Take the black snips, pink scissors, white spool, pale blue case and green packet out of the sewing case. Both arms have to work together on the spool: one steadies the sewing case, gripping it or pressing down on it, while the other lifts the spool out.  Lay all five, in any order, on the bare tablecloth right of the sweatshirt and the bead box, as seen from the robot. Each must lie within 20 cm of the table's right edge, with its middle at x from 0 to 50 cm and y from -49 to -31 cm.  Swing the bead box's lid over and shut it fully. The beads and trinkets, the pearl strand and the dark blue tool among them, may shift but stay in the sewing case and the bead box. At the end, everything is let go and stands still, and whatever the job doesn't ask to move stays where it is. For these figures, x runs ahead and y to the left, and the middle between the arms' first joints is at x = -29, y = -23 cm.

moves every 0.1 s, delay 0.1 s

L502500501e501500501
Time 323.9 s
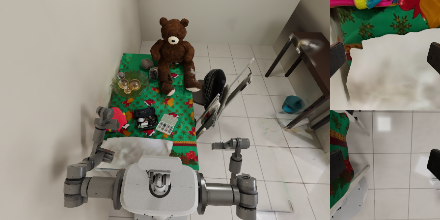C555 R612828383504597526600497496094e623811316 L394822414498600501600502495094e386794358

R500501498 L506502504500497500500e504499502
R500501498 L513504509500494500500e508498504
L520505514500492499500e512496507
L527506517500490499500e515494509
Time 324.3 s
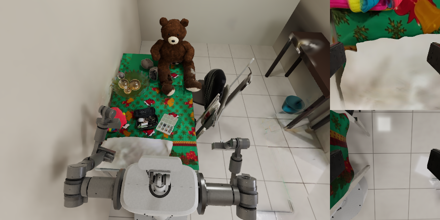C555 R612828383504597526600497496094e623811316 L399823417498600501600502500094e389794360

L533507520500488500500e518492511
L537508522500487501500e522491513
L541508523500486501500e524489514
L545507524501485501500e526487514
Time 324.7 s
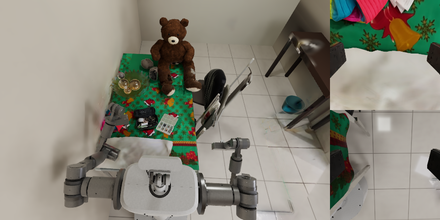C555 R612828383504597526600497496094e623811316 L413826425497600500598503519094e397790364

L547506524501484502500e528485514
L548506523502483502500e529483514
L548505523503483503500e529483513
L548504521504483503500e530481512
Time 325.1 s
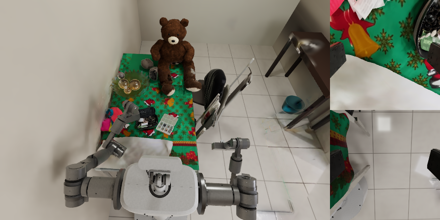C555 R612828383504597526600497496094e623811316 L436829435493600501589505546094e410782371

L546502520505483503500e530481510
L543501518506484504500e529480509
L540500517507484504500e528480508
L537499515507485503500e526481506
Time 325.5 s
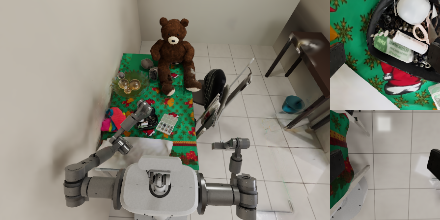C555 R612828383504597526600497496094e623811316 L452830442488599506576505565094e421774374

L533498514507487503500e524481505
L529497513508488502500e522483504
L524496511508489502500e519485502
L519497509506490501500e517486501
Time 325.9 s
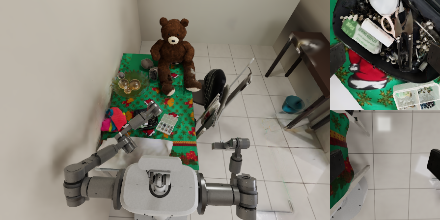C555 R612828383504597526600497496094e623811316 L465829447482597514561500579094e431766376

L515497508505492501500e514488501
L511498506504495501500e510492500
L507499503503498500500e505497500
L503500500e501500499
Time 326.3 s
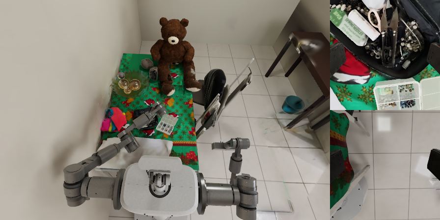C555 R612828383504597526600497496094e623811316 L471827450479596519553495585094e437762376

hold
hold
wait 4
L500505501500499500495
L500510501500499500495
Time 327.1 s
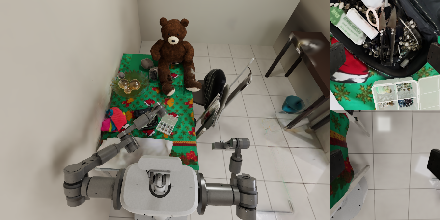C555 R612828383504597526600497496094e623811316 L472828450479596520552494585093e436762376

L501507500500500500494
L501506500500500500494e493494506
L501508501500500500494e491492508
L498508502500500500494
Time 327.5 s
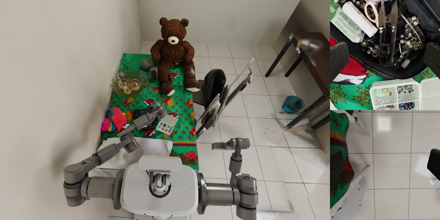C555 R612828383504597526600497496094e623811316 L472831450479596520552494585084e436761377

L500507501500500500494
L500505500500500500494
L500505500500500500494
L500505500500500500494e497495504
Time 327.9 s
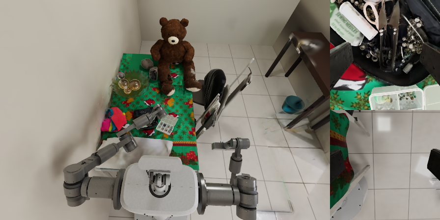C555 R612828383504597526600497496094e623811316 L471834450479596520552494585076e434761378

L501505500500500500494e497494504
L500504501499500500494
L500504501500500500494
L501503500500500500494
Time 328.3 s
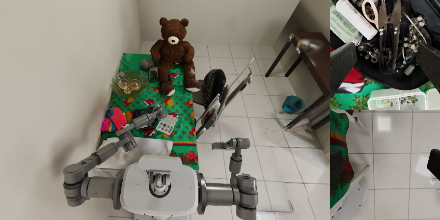C555 R612828383504597526600497496094e623811316 L471836451479596519551494586067e434759379

L500504500500500500494
L500503500500500500494
L501503500500500500494
L501502500500500500494
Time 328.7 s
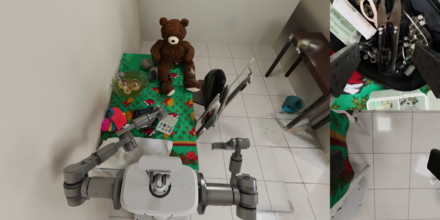C555 R612828383504597526600497496094e623811316 L472837451479596519551494586058e434759379

L501502500500500500494
L500503500500500500494
L500503500500500500494
L501502500500500500494
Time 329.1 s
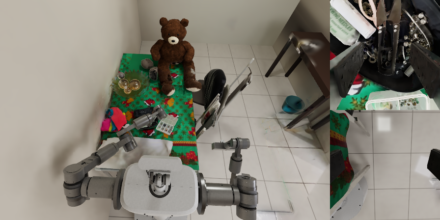C555 R612828383504597526600497496094e623811316 L472838451479596519551494586050e435759379

L501502500500500500494
L500502500500500500494
L500503500500500500494
L500503501500500500494
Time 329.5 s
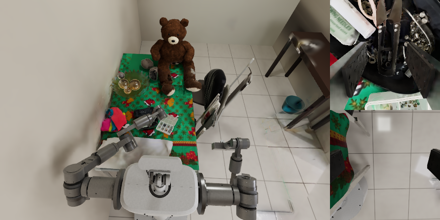C555 R612828383504597526600497496094e623811316 L472839451479596519551494586042e435759378

L501502500500500500494
L501501500500500500494
L501501500500500500494
L500500500500500500494
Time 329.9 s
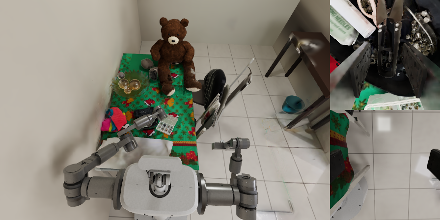C555 R612828383504597526600497496094e623811316 L472840451478596519551495586033e436759378

hold
hold
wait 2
L501502501
L502505502
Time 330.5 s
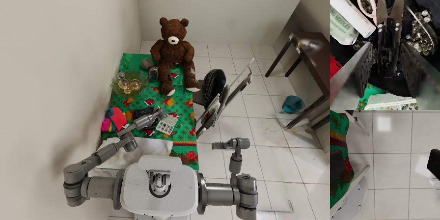C555 R612828383504597526600497496094e623811316 L472840451478596519551495586029e436759378

L501505501
L501503500
L500502500500501500495
L500500500500501499495
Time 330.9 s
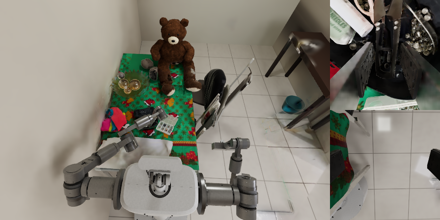C555 R612828383504597526600497496094e623811316 L472841451478596519551494586028e437759378

L500500500500500499494
L500501500500500500494
L500500500500500500494
L500500500500500500495
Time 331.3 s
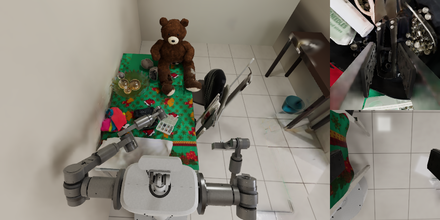C555 R612828383504597526600497496094e623811316 L472841451479596520551494586023e436759378

L500500500500500500495
L500497500500500500507
L500494500
L500490500
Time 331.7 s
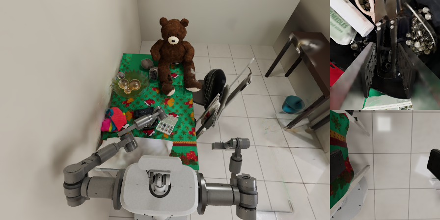C555 R612828383504597526600497496094e623811316 L472841451479596519552494585023e436759378

L500487500
L500485500
L499485500
L499490501
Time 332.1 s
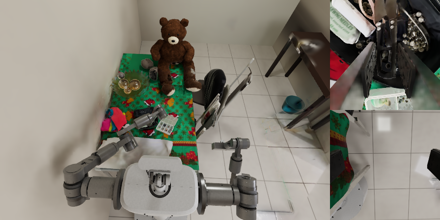C555 R612828383504597526600497496094e623811316 L472836451479596519552494585023e435758379

L500491501498508502500
L500489500496516503500
L500488500496517504500
L499489501496517504500
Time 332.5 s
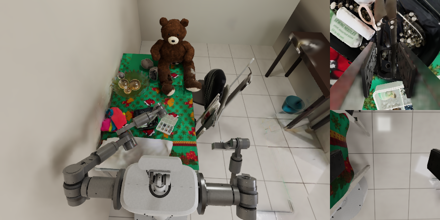C555 R612828383504597526600497496094e623811316 L472831451479596519566500575023e434756380

L500488500496518503500
L500488500496518503500
L499489501496518504500
L499488501496518504500
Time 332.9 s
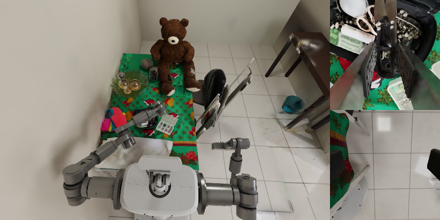C555 R612828383504597526600497496094e623811316 L473827451479596519582507556023e433754382

L500493500498510502500
L500498500
hold
hold
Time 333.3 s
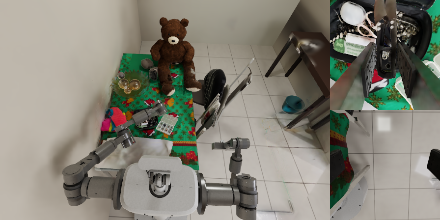C555 R612828383504597526600497496094e623811316 L473824451479596519589511545023e432753382

hold
L501500499500501500500e500501500
L507503495499506500500e501505498
L516507489498512500500e502510496
L524510482497517499500e503515493
L530512476496521499500e503519491
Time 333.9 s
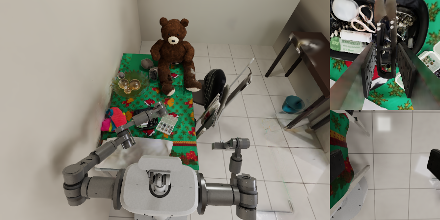C555 R612828383504597526600497496094e623811316 L477826448481596520593511534023e433755381

L535513470496525499500e504522489
L541513464496529498500e504526486
L543513458496532497500e504528484
L544510453497534497500e504530482
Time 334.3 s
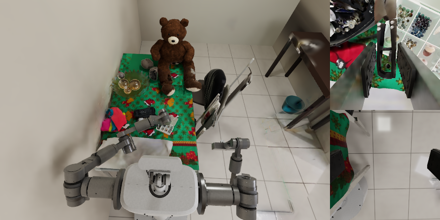C555 R612828383504597526600497496094e623811316 L495832432493598519599510487023e434766375

L545508449498536496500e505530480
L545505445498536495500e505530478
L542501443499536494500e506529477
L540497443500535493500e505528476
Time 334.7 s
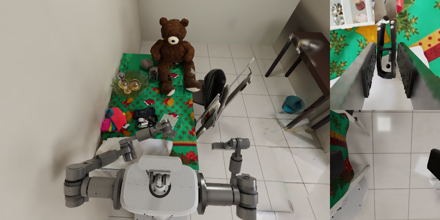C555 R612828383504597526600497496094e623811316 L511834412507598517582504443023e436777368

L536494443501534493500e506526475
L533490444502532492500e506524475
L528488448502529492500e505522476
L523486452503527492500e505519477
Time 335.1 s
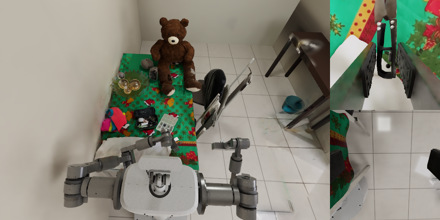C555 R612828383504597526600497496094e623811316 L525830388525596511544499410023e438787358

L520485458504523492500e504517479
L515487464503519493500e503514482
L511489471503515494500e502511485
L508491479502511495500e501508489
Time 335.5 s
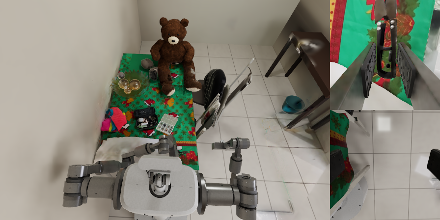C555 R612828383504597526600497496094e623811316 L532824369539592504511500401023e439794349

L504494488501506497500e501504494
L501498496e501502498
hold
hold
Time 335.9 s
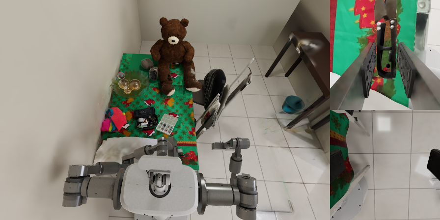C555 R612828383504597526600497496094e623811316 L533822366542591503505501400023e439796347

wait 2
L500505500
L500511500
L500513500
L500513500
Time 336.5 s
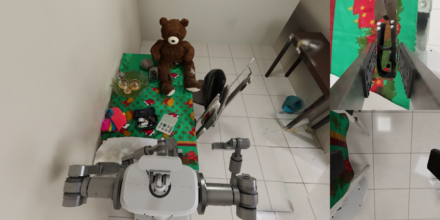C555 R612828383504597526600497496094e623811316 L533825366542591503505501400023e438796346

L500514499
L500514499
L500513500e500507489
L499513500e501507488
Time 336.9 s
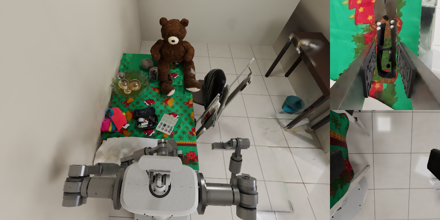C555 R612828383504597526600497496094e623811316 L533831366542591503505501400023e436799344

L500513499
L500514500
L500514500
L500513500
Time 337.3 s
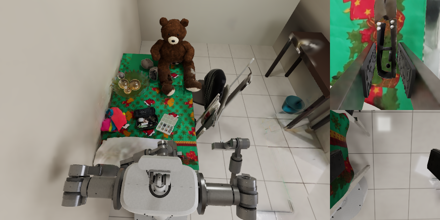C555 R612828383504597526600497496094e623811316 L534836366542591503505501400023e436801341

L500513500e502506488
L499514500e503507486
L500513499
L500513500
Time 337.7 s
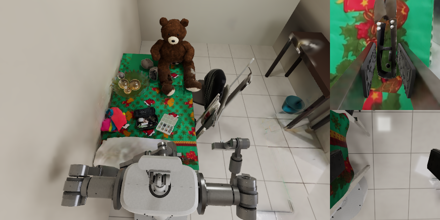C555 R612828383504597526600497496094e623811316 L534842366542591503505501400023e435804337

L500510500
L500507500
L500504500500500500517e503502493
L500502500500500500517e504502493
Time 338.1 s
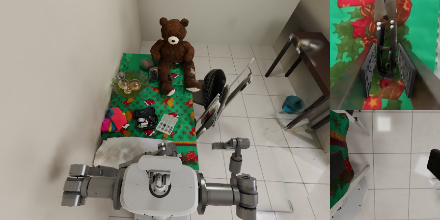C555 R612828383504597526600497496094e623811316 L534845366542591503505501400028e434804336

L500500499500500500506
hold
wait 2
L500496500
L500493500
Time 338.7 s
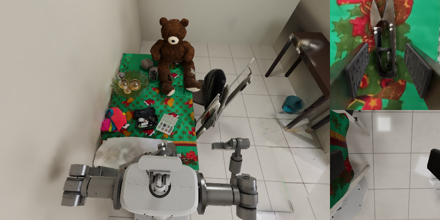C555 R612828383504597526600497496094e623811316 L533845366541591503505501400039e435805335

L500489500
L500486500
L501490500
L500491500497493500540
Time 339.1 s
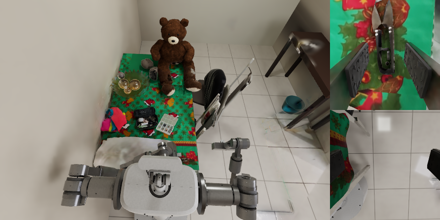C555 R612828383504597526600497496094e623811316 L533841366542591503505501400039e437804335

L500488500493486500540
L501491500495490499535
L501490500496490499514
L499488500493486499500
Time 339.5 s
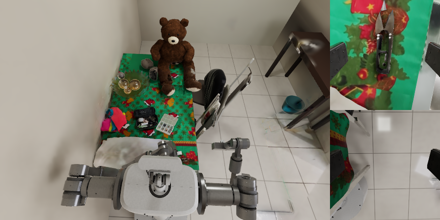C555 R612828383504597526600497496094e623811316 L533837366542591503520494402091e440803334

L499491500495490500500
L500490500496490500500
L500487500494486499500
L500491500495491499500
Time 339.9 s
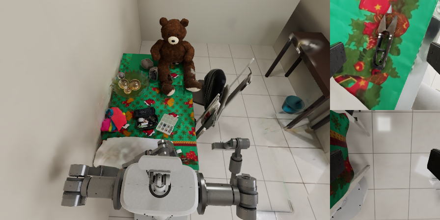C555 R612828383504597526600497496094e623811316 L533833366541591503538486409093e440802336

L500491500495490500500
L500487500494486500500
L500491500496491500500
L500497500499497500500
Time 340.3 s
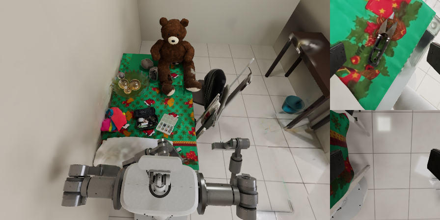C555 R612828383504597526600497496094e623811316 L533828366541591503552479418093e440800339

hold
hold
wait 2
L496502510500496501500e499499503
L484507538499487504500e497494511
